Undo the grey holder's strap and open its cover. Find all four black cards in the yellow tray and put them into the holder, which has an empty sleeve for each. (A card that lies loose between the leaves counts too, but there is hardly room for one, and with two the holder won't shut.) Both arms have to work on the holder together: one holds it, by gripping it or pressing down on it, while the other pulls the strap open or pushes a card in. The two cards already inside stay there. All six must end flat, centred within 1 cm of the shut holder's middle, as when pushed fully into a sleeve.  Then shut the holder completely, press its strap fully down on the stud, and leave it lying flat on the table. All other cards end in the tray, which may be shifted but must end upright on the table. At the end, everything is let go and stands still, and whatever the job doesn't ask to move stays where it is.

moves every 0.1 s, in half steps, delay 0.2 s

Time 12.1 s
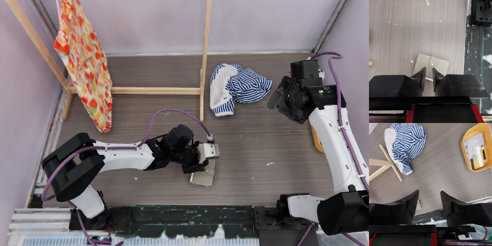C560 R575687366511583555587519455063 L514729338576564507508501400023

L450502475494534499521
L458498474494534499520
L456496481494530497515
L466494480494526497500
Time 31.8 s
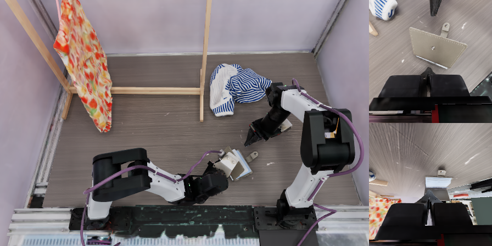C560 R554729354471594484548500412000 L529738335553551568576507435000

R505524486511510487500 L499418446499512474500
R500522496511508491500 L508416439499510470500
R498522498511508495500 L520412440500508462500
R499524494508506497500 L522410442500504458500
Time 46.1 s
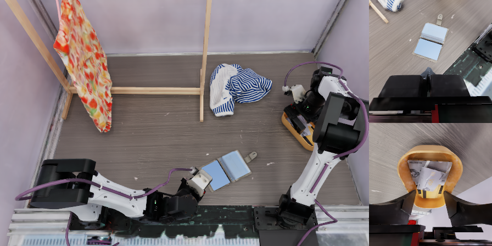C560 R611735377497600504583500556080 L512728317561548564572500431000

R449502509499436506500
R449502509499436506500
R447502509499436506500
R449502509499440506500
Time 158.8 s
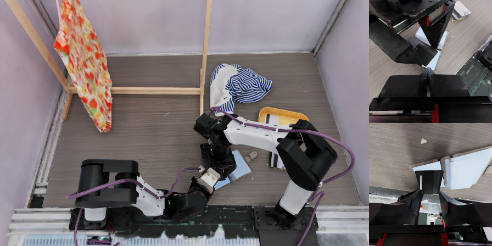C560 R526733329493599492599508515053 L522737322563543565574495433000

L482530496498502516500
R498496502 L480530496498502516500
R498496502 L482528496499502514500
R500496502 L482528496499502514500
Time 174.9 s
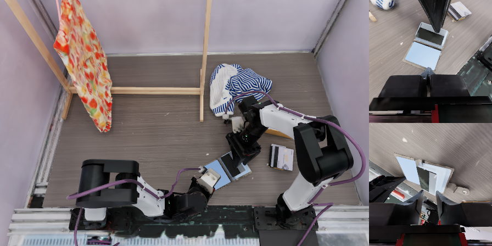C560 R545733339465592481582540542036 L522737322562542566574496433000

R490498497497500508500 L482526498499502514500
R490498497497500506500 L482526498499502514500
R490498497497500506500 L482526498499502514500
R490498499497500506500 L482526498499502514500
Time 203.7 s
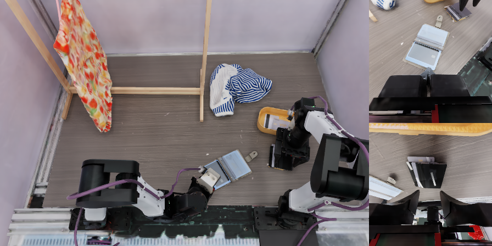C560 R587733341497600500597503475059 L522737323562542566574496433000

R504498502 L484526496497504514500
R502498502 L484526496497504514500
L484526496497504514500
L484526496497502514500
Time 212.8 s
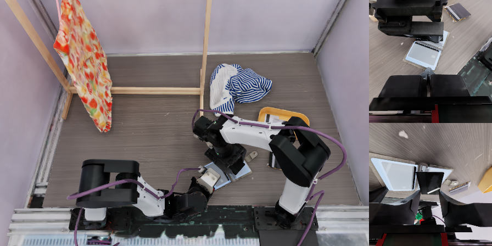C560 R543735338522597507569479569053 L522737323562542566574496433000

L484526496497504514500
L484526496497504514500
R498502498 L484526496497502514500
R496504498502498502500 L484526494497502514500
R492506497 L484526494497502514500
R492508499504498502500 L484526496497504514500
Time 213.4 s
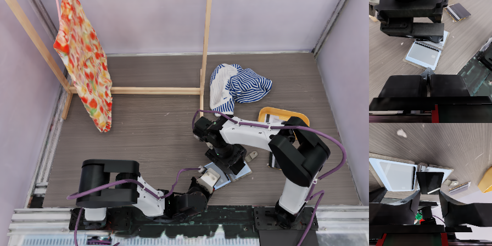C560 R543735338523597507569479569053 L522737323562542566574496433000

R492504501 L484526496497504514500
R494502503 L484526496497504514500
R498500504 L484526496497504514500
R498500504 L484526494497502514500
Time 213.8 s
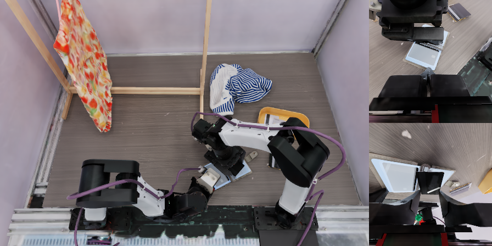C560 R542736338522597509568478570053 L522737323562542566574496433000

L484526494497502514500
L484526496497504514500
L484526496497504514500
L484526496497504514500
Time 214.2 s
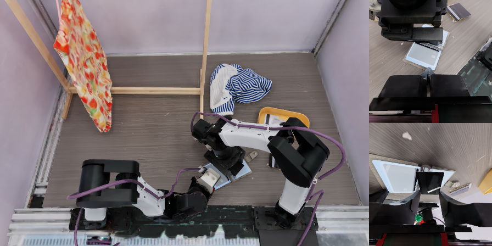C560 R542736338522597509568478570053 L522737323562542566574496433000

L484526494497502514500
L484526496497502514500
L484526496497502514500
L484526496497504514500
L484526496497504514500
R500502500 L484526496497504514500
R500506500 L484526496497502514500
R500508500 L484526494497502514500
R500510500 L484526494497504514500
R502510498 L484526496497504514500
R504510496 L484526496497504514500
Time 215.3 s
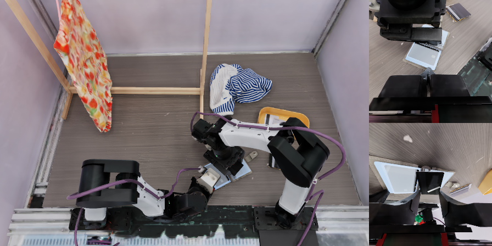C560 R541736338521597510568478570053 L522737323562542566574496433000

R501508494 L484526496497504514500
R497506492 L484526494497504514500
R491506489496502500500 L484526494497502514500
R485506488494500501500 L484526496497502514500
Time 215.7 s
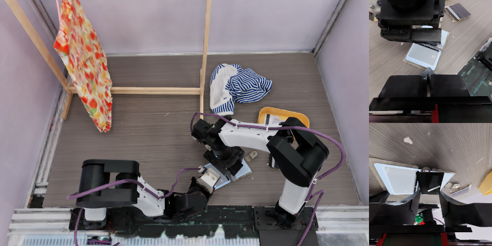C560 R541737339521597510569478569053 L522737323562542566574496433000

R481504486491500505500 L484526496497504514500
R481504488491500505500 L484526496497504514500
R483504490493500505500 L484526494497504514500
R483504490493500505500 L484526494497502514500
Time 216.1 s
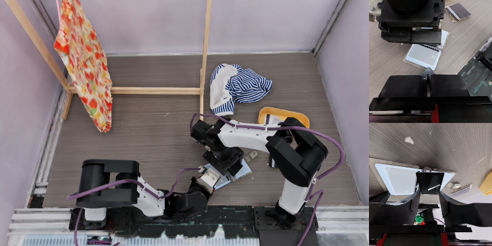C560 R541737338521597510569478569053 L522737323562542566574496433000

R483504490493500505500 L484526496497502514500
R485504490494500503500 L484526494497504514500
R485504490494500503500 L484526496497504514500
R487502493494500503500 L484526496497504514500
R488502495 L484526494497504514500
R492500497 L484526494497502514500
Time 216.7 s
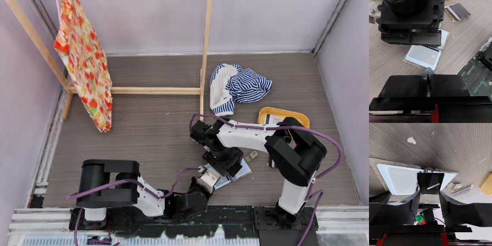C560 R540737337521597509569479569053 L522737323562542566574496433000

R496498502 L484526494497502514500
R498498502 L484526496497504514500
R500496504 L484526496497504514500
R499496506 L484526496497504514500
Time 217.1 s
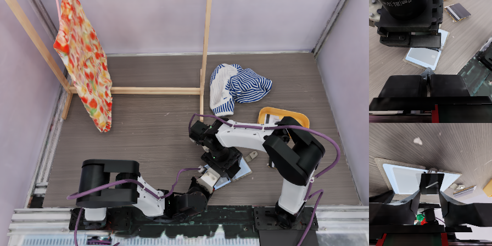C560 R539738336520598506569482570053 L522737323562542566574496433000

R499496506 L484526494497504514500
R499498506 L484526494497502514500
R498498504 L484526496497502514500
R498498504 L484526494497504514500
R500498504 L484526496497504514500
R500498504 L484526496497504514500
R498494502495500512500 L484526494497504514500
R498492502490502523500 L484526494497504514500
R496488502483502532504 L484526496497502514500
R496484500480504540500 L484526496497502514500
R494484495479502544506 L484526496497504514500
R497488490477500544500 L484526496497504514500
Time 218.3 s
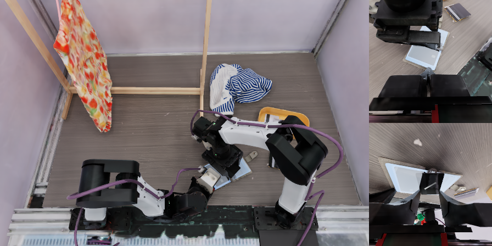C560 R538737337512599500572491569055 L522737323562542566574496433000

R503496486485512529508 L484526494497504514500
R508506485493524513506 L484526494497504514500
R514506483493536509505 L484526494497504514500
R522504484493544509500 L484526496497502514500
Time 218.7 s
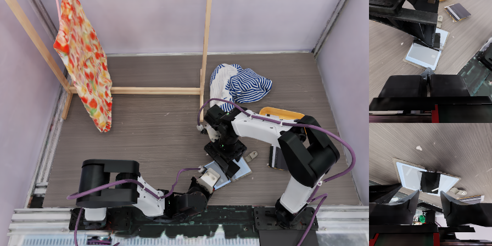C560 R537735339494600494575508565063 L522737323562542566574496433000

R525504486493542511500 L484526496497502514500
R523506488493536511500 L484526494497504514500
R514506485495522510500 L484526496497504514500
R508508485495514506500 L484526494497504514500
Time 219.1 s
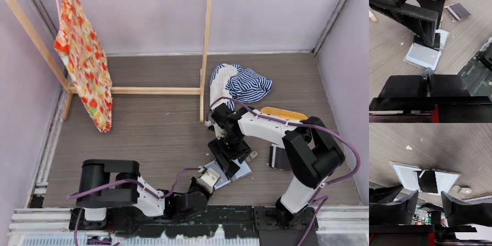C560 R540735339489599493586513549065 L522737323562542566574496433000

R500506480496508504500 L484526494497504514500
R492504475498506504500 L484526494497504514500
R489504469 L484526496497504514500
R485506464 L484526494497504514500
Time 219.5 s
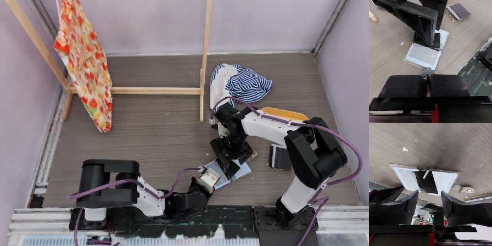C560 R539736339487599493588515545065 L522737323562542566574496433000

R485508464500502496500 L484526494497504514500
R485510466503504488500 L484526494497502514500
R486514477508504481495 L484526494497504514500
R489516487511506475495 L484526496497504514500
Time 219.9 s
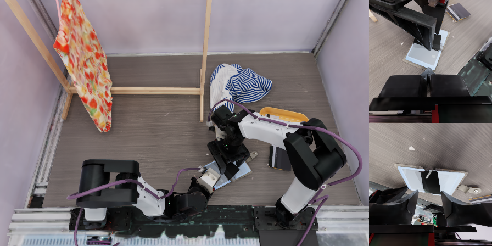C560 R535736335487599493588515545065 L522737323562542566574496433000

R498516498510506479500 L484526494497504514500
R497512506508508483500 L484526494497504514500
R493510505507506489500 L484526494497504514500
R491508505505504492500 L484526494497504514500
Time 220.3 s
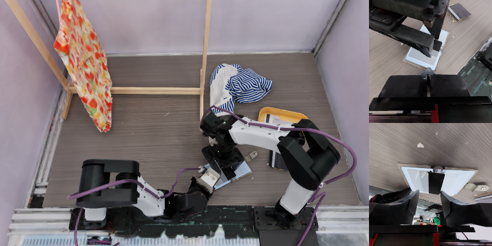C560 R533737333495600496589506546061 L522737323562542566574496433000

R487508505505504494500 L484526494497504514500
R486508503 L484526494497504514500
R486508503 L484526494497504514500
R492508501 L484526494497504514500
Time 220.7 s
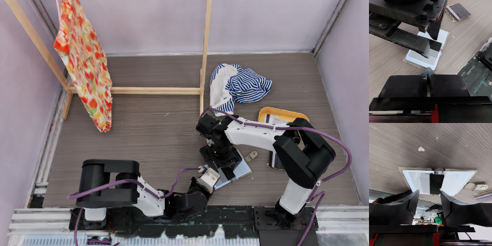C560 R532737334499600498589502545061 L522737323562542566574496433000

R496506502 L484526494497504514500
R500504502 L484526494497504514500
R500504502 L484526494497504514500
R500504500 L484526494497504514500
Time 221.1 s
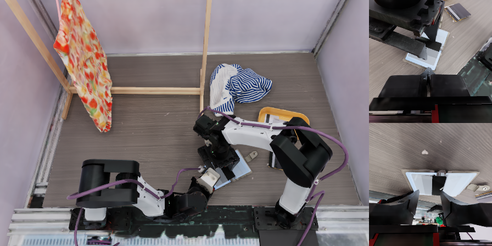C560 R530738334499600498590502544061 L522737323562542566574496433000

R502504500 L484526494497504514500
R502504500 L484526494497504514500
R502504500 L484526494497504514500
R502504500 L484526494497504514500
R504504500 L484526494497502514500
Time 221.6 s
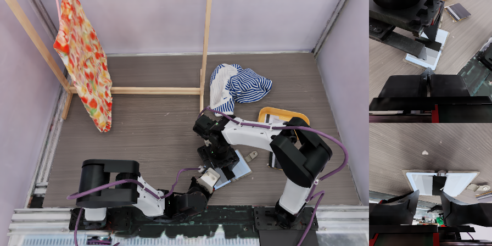C560 R530738334499600498590502544061 L522737323562542566574496433000

R504504500 L484526494497504514500
R502504500 L484526496497504514500
R504504500 L484526494497504514500
R500494504 L484526494497504514500
R495482510500498498500 L484526494497504514500
R488480515505498486527 L484526494497504514500
R484480518510498477527 L484526494497504514500
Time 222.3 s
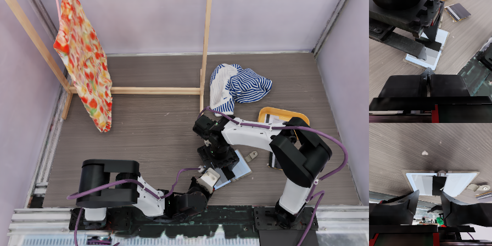C560 R530738334500600499590501544061 L522737323562542566574496433000

R487482513513498471520 L484526494497504514500
R500486502509500475500 L484526494497504514500
R515486495504504480500 L484526494497504514500
R519484496499504486500 L484526494497504514500
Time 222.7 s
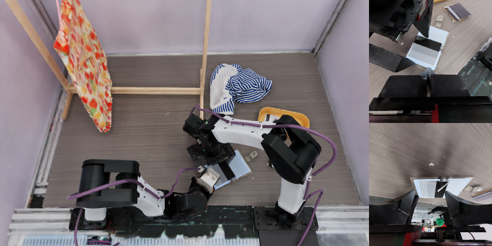C560 R525737338505600505589493546087 L522737323562542566574496433000

R517484496499504490500 L484526494497504514500
R510486497499502494500 L484526494497504514500
R509494495496502496500 L484526494497504514500
R506500497 L484526494497504514500
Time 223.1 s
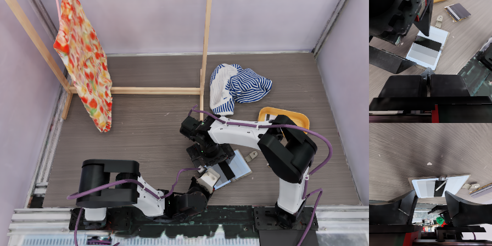C560 R526737338511599507589487545087 L522737323562542566574496433000

R504508496 L484526494497504514500
R504514498 L484526494497502514500
R502512498 L484526494497504514500
R502508498 L484526494497504514500
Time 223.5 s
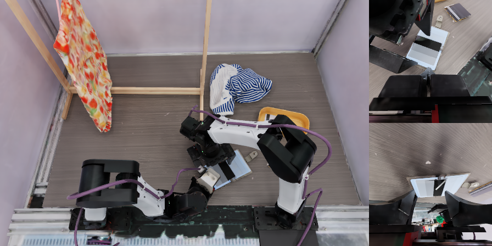C560 R527737337513599506589486544087 L522737323562542566574496433000

R504506498 L484526494497504514500
R504504498 L484526494497504514500
R504504498 L484526494497504514500
R504504498 L484526494497504514500
R502504498 L484526494497504514500
R502504496 L484526494497504514500
R502504496 L484526494497504514500
R502504496 L484526494497504514500
R504504496 L484526494497504514500
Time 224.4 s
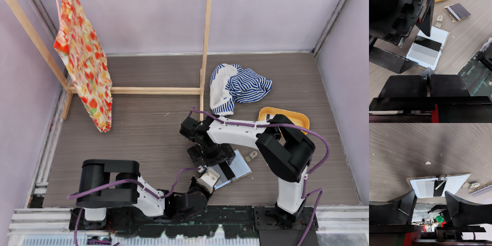C560 R527737337513599506588486544087 L522737323562542566574496433000

R505504494 L484526494497504514500
R503502494 L484526494497504514500
L484526494497504514500
L484526494497504514500
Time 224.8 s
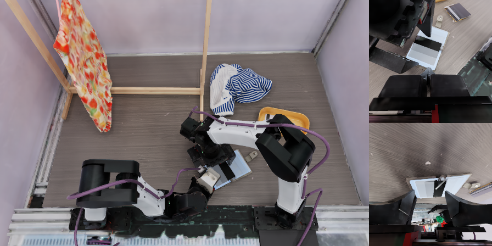C560 R527738337513599506588486544087 L522737323562542566574496433000

L484526494497504514500
R504498502 L484526494497504514500
R510498505 L484526494497504514500
R513498507 L484526494497504514500
R517498510 L484526494497504514500
R517496512 L484526494497504514500
R517496514 L484526494497504514500
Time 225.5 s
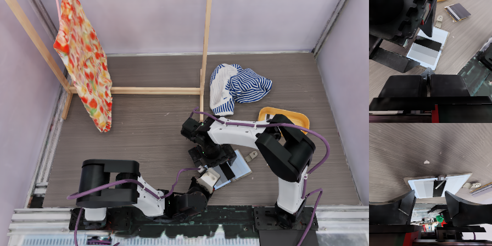C560 R528739337514599504589486544087 L522737323562542566574496433000

R517494512 L484526494497504514500
R515492512 L484526494497504514500
R515492512506498499500 L484526494497504514500
R513492511506498497500 L484526494497504514500
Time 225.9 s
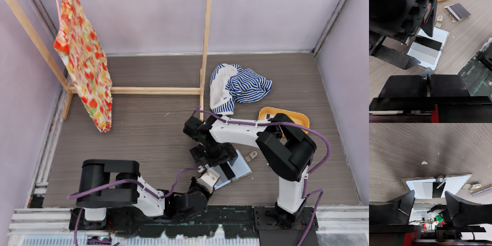C560 R529739337512599503589488544087 L522737323562542566574496433000

R511492511506498497500 L484526494497504514500
R511492511506498497500 L484526494497504514500
R511492511506498499500 L484526494497504514500
R511492509506498499500 L484526494497504514500
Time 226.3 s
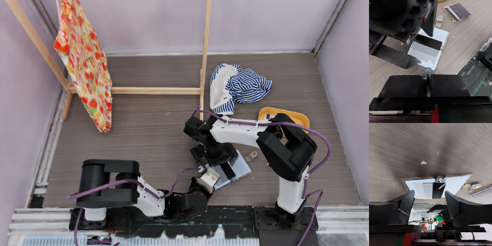C560 R529739337512599503589488544087 L522737323562542566574496433000

R507494509 L484526494497504514500
R501496506 L484526494497504514500
R499498506 L484526494497504514500
R500498504 L484526494497504514500
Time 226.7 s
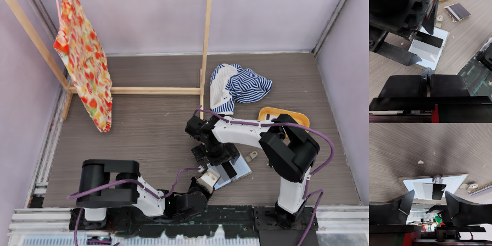C560 R530738338512599505588487545087 L522737323562542566574496433000

R502498504 L484526494497504514500
R502498504 L484526494497504514500
R500498504 L484526494497504514500
R500498504 L484526494497504514500
R500498504 L484526494497504514500
R500498504 L484526494497504514500
R500498504 L484526494497504514500
R500498504 L484526494497504514500
R496500504502500498494 L484526494497504514500
R494500501502500498494 L484526494497504514500
R490500501502500498488 L484526494497504514500
R488502501502500498492 L484526494497504514500
R488502501502500498488 L482526494497504514500
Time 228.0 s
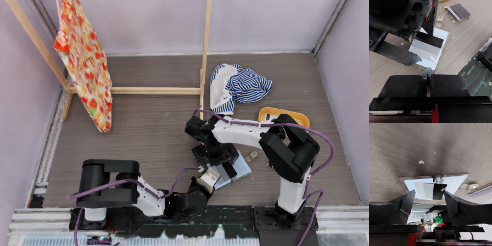C560 R530738338512599505589487545082 L522737323562542566574496433000

R488502501500500498492 L482526494497504514500
R486504499500500498488 L482526494497504514500
R486504501500500498492 L482526494497504514500
R486506499500500498488 L482526494497504514500
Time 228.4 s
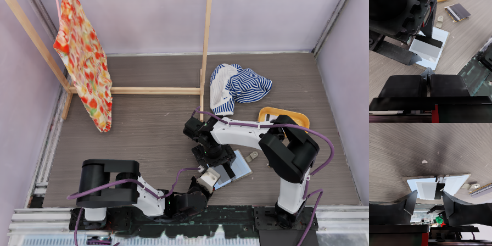C560 R529738337512599506589487545070 L522737323562542566574496433000

R486506499498500498491 L482526494497504514500
R488506501498500498493 L482526494497504514500
R492508501 L482526494497504514500
R492508501 L482526494497504514500
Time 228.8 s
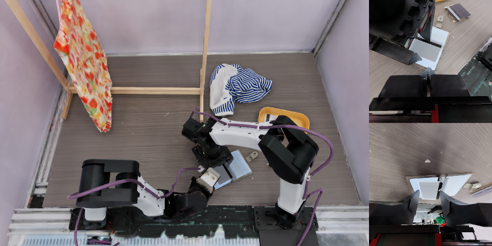C560 R527738336511599506589487544059 L522737323562542566574496433000

R492508501 L482526494497504514500
R492508501 L482526494497504514500
R492508501 L482526494497504514500
R492508501 L482526494497504514500
R496506500 L484526494497504514500
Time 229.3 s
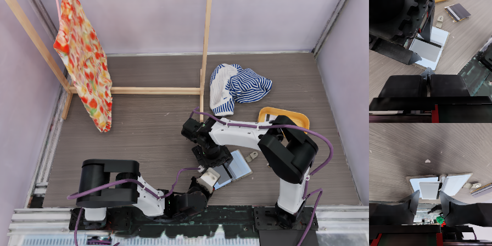C560 R527738336512599506589487544058 L522737323562542566574496433000

R496504500 L482526494497504514500
R496504500 L482526494497504514500
R496504500 L482526494497504514500
R496502500 L482526494497504514500
